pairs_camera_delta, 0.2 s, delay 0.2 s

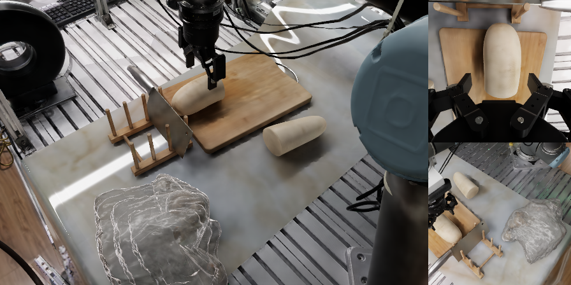R -30 -156 861, -3 61 79, -59 -65 47, 86. Camera 709, 3 -60 -80

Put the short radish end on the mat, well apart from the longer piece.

position x=-8 y=+4 z=+7 rotation rx=-0.1 ry=+0.0 rz=+0.0 grip=+1
